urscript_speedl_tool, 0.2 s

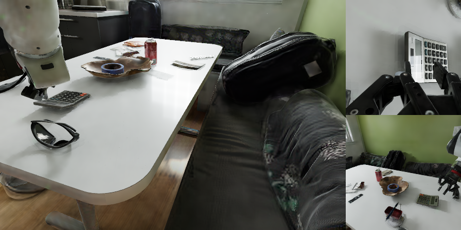R -338 234 512, -39 75 54, 21 -50 84, 39. Camera 322, 2 51 86, 100 -4 0

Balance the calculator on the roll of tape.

speedl(in_tool([-0.028, -0.024, 0.091, 0.02, 0.04, -0.03]), a=5)
rq_move(143)
